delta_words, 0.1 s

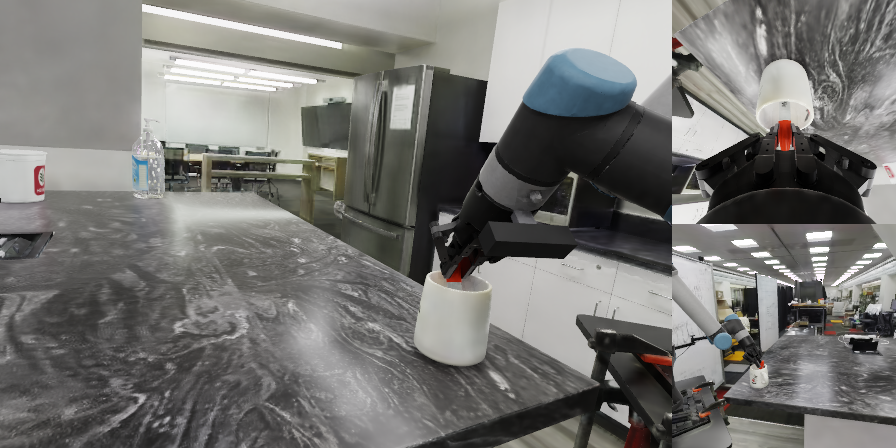R 185 160 547, -9 79 61, -99 0 -15, 17. Camera 283, 2 20 98, 100 -8 0

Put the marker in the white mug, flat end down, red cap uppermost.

R down 10 near 4 tipaway 0 close 17
